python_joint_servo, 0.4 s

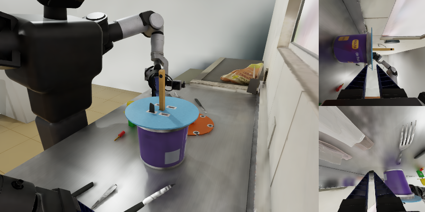R joints 70 -149 -25 -69 150 54 -30, 464 -321 66, 29 54 -79, -88 47 -1, 17. L joints 90 134 43 -119 69 -61 3, 351 124 170, 53 -85 0, 0 0 100, 29. Camera 666 -477 424, -42 81 -41, 89 46 0
right.servo_j([1.227, -2.595, -0.435, -1.210, 2.625, 0.940, -0.519])
right.gripper.move(0.017)
left.servo_j([1.564, 2.344, 0.759, -2.076, 1.202, -1.066, 0.045])
left.gripper.move(0.029)

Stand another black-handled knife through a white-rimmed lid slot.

right.servo_j([1.231, -2.304, -0.542, -1.586, 2.338, 0.652, -0.678])
right.gripper.move(0.000)
left.gripper.move(0.030)
